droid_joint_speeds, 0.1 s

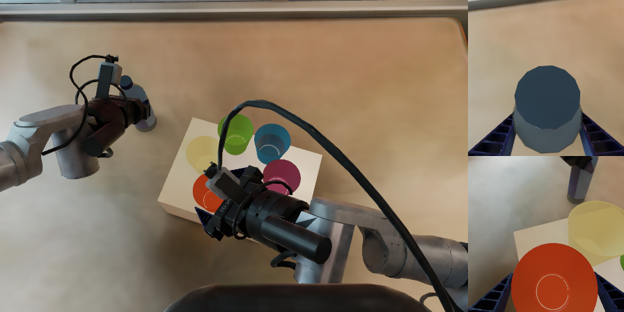R joints -40 -45 54 -134 -26 59 -59, 337 47 192, 47 66 -59, 82 -58 0, 88. L joints -75 62 -93 -82 27 24 8, 598 248 132, 75 -13 -65, -18 -98 0, 64. Camera 147 3 850, 38 -1 -93, -2 -100 0

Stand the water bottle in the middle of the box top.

[0.00, 0.00, 0.01, 0.00, 0.00, 0.00, 0.00, 0.14, -0.11, -0.01, -0.11, 0.05, 0.26, -0.04, 0.13, 0.78]
